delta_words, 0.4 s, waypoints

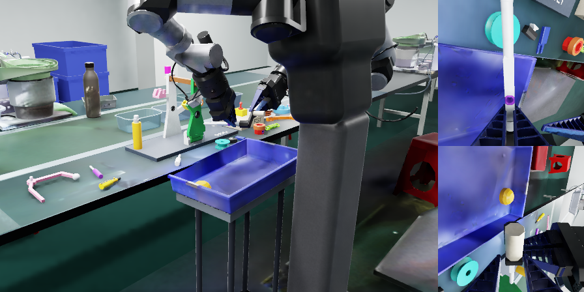R 113 333 1287, -54 56 -63, -32 -83 -46, 28. L 50 366 1269, 34 82 46, 31 -56 77, 9. Camera 473, 0 33 94, 100 -1 0

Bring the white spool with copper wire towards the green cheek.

R left 5 down 8 near 5 tipaway 1 ccw 1 tipleft 1 open 8 L close 9
